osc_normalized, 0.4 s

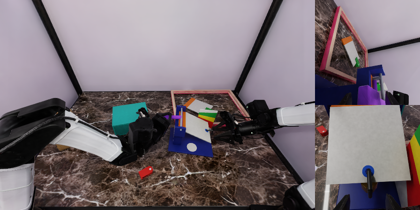R 289 -255 93, 18 86 -48, 98 -21 -2, 45. L 322 -37 156, 83 -54 -12, -5 -28 96, 42. Camera -89 1 581, 76 1 -65, 0 -100 -1

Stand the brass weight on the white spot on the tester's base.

[0.000, 0.000, 0.000, 0.005, -0.003, 0.004, 0.01, 0.000, 0.000, 0.000, 0.000, 0.000, 0.000, 0.07]
